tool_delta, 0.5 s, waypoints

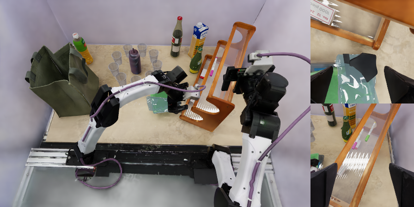R 311 522 391, 5 24 97, 100 -9 -3, 90. L 117 797 412, 55 83 -7, -10 -2 -99, 90. Camera 890, 0 89 46, 100 0 0

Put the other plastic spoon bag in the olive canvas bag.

R500500500500500500500 L491495515502502500501
